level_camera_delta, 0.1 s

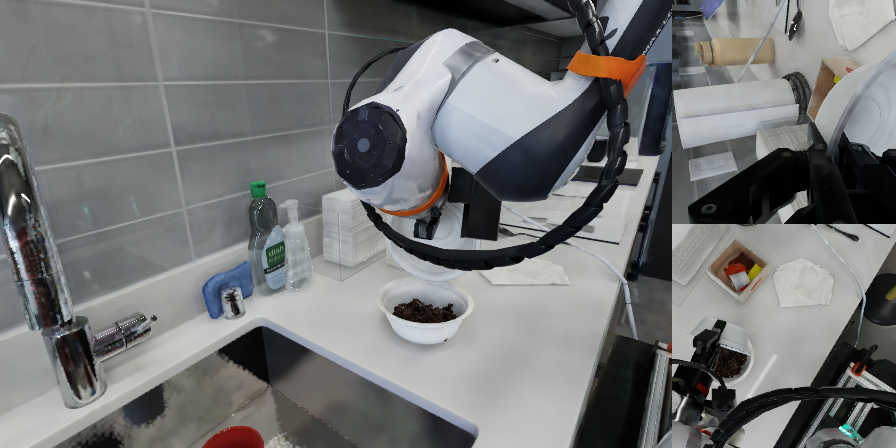R 158 177 605, 40 38 84, -18 92 -34, 7. Camera 385, -1 32 95, 100 5 0

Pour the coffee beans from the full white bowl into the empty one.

R496501502501499498501
